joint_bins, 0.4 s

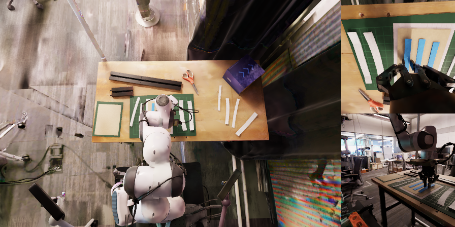R joints 5 13 -9 -133 -1 146 0, 524 -37 30, 0 0 -100, 5 100 0, 19. Camera 225 -60 1308, 24 -1 -97, -3 -100 0

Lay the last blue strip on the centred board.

128 128 128 128 128 128 128 87
